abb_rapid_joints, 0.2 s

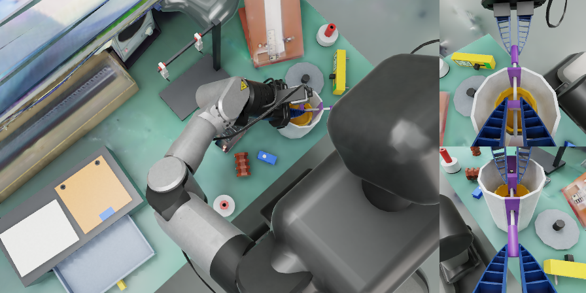R joints 50 -53 1 -115 64 -35 -15, 134 -262 100, 46 60 -66, 79 -61 0, 14. L joints -64 19 -76 -72 -68 -53 -6, 214 -161 127, -46 -61 -64, -80 60 -1, 17. Camera 124 212 1202, 14 -13 -98, -67 -74 0
T_ROB_R: MoveAbsJ [50.1,-53.4,0.8,-114.8,63.7,-35.0,-15.5], vmax, fine, tool0;
T_ROB_R: g_MoveTo 14.5;
T_ROB_L: MoveAbsJ [-63.8,19.4,-76.1,-71.6,-68.4,-53.3,-6.0], vmax, fine, tool0;
T_ROB_L: g_MoveTo 17.0;

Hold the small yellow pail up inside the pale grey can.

T_ROB_R: MoveAbsJ [49.0,-54.5,2.3,-116.1,65.2,-33.0,-13.1], vmax, fine, tool0;
T_ROB_R: g_MoveTo 0.0;
T_ROB_L: g_MoveTo 0.0;
